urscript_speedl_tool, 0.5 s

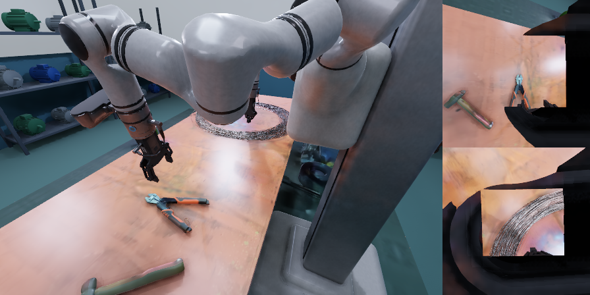R 155 415 976, -3 100 -1, -59 -1 81, 0. L -162 311 409, 5 96 29, 38 -29 88, 62. Camera 472, 0 52 86, 100 0 0

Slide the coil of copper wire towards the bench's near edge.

speedl(in_tool([0.007, -0.020, 0.027, 0.05, -0.02, -0.07]), a=5) # right
rq_move(255) # right
speedl(in_tool([-0.027, 0.037, -0.108, -0.44, -0.10, 0.03]), a=5) # left
rq_move(0) # left
